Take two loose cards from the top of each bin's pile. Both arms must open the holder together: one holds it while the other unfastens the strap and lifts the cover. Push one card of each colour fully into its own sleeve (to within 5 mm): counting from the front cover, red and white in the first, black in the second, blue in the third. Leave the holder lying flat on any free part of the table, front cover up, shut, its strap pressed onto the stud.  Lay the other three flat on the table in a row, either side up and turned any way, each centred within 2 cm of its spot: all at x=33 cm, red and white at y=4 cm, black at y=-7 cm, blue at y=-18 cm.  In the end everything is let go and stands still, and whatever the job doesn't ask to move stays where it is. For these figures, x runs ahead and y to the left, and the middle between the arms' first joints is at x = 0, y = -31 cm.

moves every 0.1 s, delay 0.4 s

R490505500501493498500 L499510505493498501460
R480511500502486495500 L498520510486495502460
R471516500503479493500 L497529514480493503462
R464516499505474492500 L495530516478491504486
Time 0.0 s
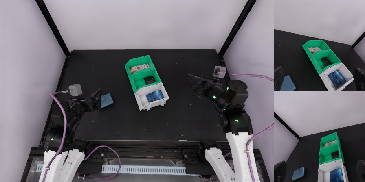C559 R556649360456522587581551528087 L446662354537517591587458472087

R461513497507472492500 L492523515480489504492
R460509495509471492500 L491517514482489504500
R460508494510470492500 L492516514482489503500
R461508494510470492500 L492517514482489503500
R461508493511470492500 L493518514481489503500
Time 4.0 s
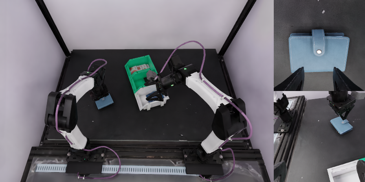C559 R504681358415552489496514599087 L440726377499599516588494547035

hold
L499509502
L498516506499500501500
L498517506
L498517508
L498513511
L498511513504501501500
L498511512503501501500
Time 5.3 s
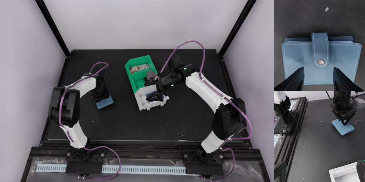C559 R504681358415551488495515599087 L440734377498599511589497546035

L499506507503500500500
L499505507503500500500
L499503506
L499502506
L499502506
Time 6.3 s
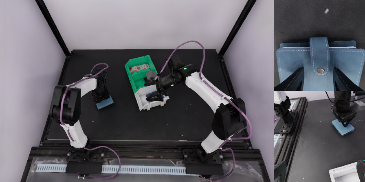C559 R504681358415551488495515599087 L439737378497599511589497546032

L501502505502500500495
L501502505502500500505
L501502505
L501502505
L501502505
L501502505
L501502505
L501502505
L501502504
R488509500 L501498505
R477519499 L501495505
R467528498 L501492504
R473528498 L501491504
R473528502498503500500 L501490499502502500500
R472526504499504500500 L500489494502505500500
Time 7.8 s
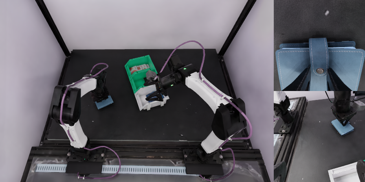C559 R502681358415551488494513599087 L439737378498599512589496546019

R467530503500504500500 L500487489502508500500
R473526502499503500500 L500487488502508500500
R474527503499504500500 L500488481501510500500
R473526504500504501500 L501488477501512500500
R469530503500504501500 L501488472501515500500
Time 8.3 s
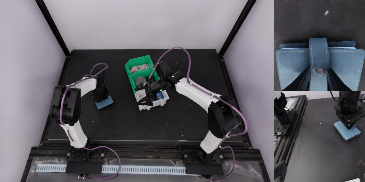C559 R490691356415552486492513599087 L439737378498599513589496545019

R475526501 L501488478501513500500
R476528502499503501500 L503488479502514499500
R476528504500503502500 L504489478502515499500
R472533503500503502500 L504490472502517498500
R478529501500503501500 L504489480502514498500
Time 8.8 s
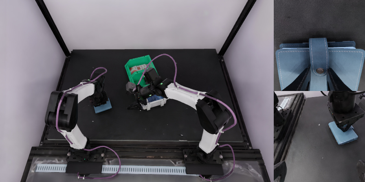C559 R478701355416552486493514599087 L438737370498599512594497534019

R479529500500503502500 L504490485503512498500
R480528502501503504500 L505492488502511498500
R477532504501503505500 L505495485501511499500
R482531502500503503500 L505493488502509499500
R484527501500503503500 L505493494502506498500
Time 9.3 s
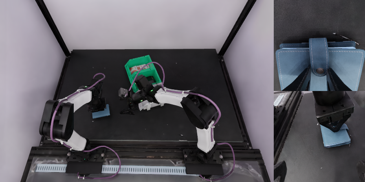C559 R468713354415552486493515599087 L438737361500599512598497520019

R486518502500503503500 L505494497502504498500
R487514503501503504500 L505496500502503498500
R489514502501503503500 L505496500502503498500
R490511503501502503500 L505497500502503498500
R491507504501502503500 L505497500502502498500
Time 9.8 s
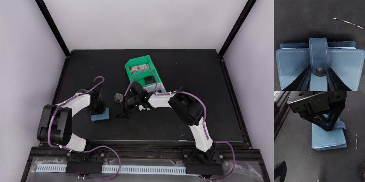C559 R461724354414550487494515599087 L437737357501599512599497511019

R492505504501502503500 L505498500501502498500
R492503505501502503500 L505498500501502498500
R491501505501502503500 L505499500501503498500
R491501505501502503500 L505499500501503498500
R492499505502502503500 L506499500501503498500
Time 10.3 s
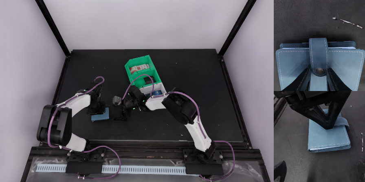C559 R458731353413548487494515599087 L437737357502599512599497511019

R494497505502502503500 L506499500501503498500
R495495505502502503500 L506499500501503498500
R496495505501501503500 L505499500501502498500
R497496505 L505499500501502498500
R497496504 L505499500501503498500
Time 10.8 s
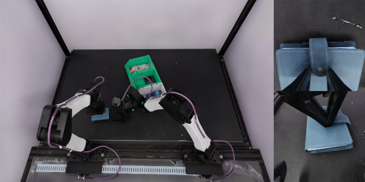C559 R456734353413548488495516599087 L437737357502599512599497511019

R498496503 L506499500501503498500
R498496503 L506499500501503498500
R499497502 L506499500501503498500
R500498502 L505499500501502498500
L505499500501502498500
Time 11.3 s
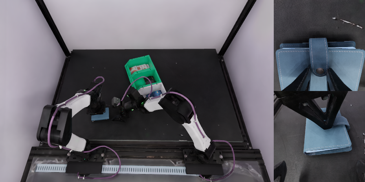C559 R455734353412547488495515599087 L437737357502599512599497511019

L505499500501502498500
L506499500501503498500
R495504502500499499500 L506499500501503498500
R490507503500498499500 L506499500501503498500
R486511503500497499500 L505499500501502498500
R488515499499496498500 L505499500501502498500
R492515495498496497500 L505499500501502498500
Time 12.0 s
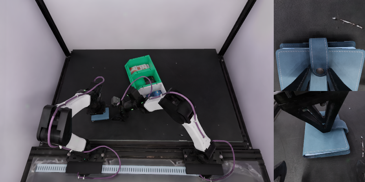C559 R454733354412545489495514599087 L437737357502599512599497511019

R493513491498496497500 L506499500501503498500
R493510490499496498500 L506499500501503498500
R492508489499496498500 L506499500501503498500
R493508490499497498500 L505499500
R492511490500497499500 L505499500
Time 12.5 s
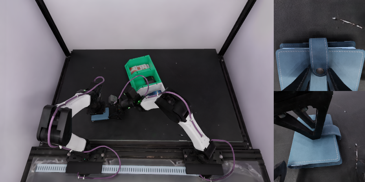C559 R449735358411545489495513599087 L437737357502599512599497511019

R491513490 L506499500
R492513490 L506499499
R492513490 L506499499
R493513490 L507499499
R493513490501499498477 L507499499
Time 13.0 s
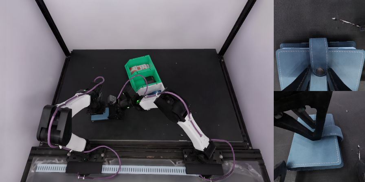C559 R448735357411544487493515599087 L437737357501599513600497509019

R494513490502499497477 L507499499
R494513492502500497485 L506499499
R495513495503501497500 L507499498500500497500
R495513495503501497500 L507499499500500497500
R494513495503501497500 L507499499500500497500
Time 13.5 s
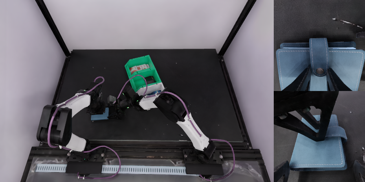C559 R448735356411543483490517598073 L437737357501599513600498508019

R495513495503501497500 L507499499500500497500
R495513495503501497500 L507499499500500497500
R495513495503501497500 L507499499500500497500
R495513495503501497500 L507499499500500497500
R495513495503501497500 L507499499500500497500
R495513495503501497500 L507499499500500497500
R494513495503501497500 L507499499500500497500
R495513495503501497500 L507499499500500497500
R498509495503501497521 L507499499500500497500
R501506495503501497521 L507499499500500497500
R505503493502501497514 L507499499500500497500
R508500488501499497500 L507499499500500497500
R511500487501499497500 L507499499500500497500
R513499487501498497500 L507499499500500497500
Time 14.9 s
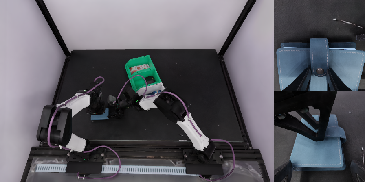C559 R448736357411543485491516598079 L437737357501599513600498508019

R512497489501499497500 L507499499500500497500
R509496491 L507499499500500497500
R508496492 L506499499500500497500
R507496493 L507499499500500497500
R507496493 L507499499500500497500
